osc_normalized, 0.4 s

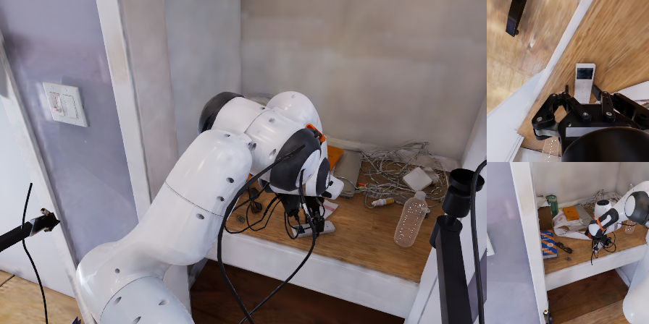R 649 -117 20, 6 -9 -99, 79 61 -1, 62. Camera -269 -311 889, 75 35 -56, 43 -90 0

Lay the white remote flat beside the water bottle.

[0.001, 0.001, 0.003, -0.004, 0.000, -0.004, 0.79]
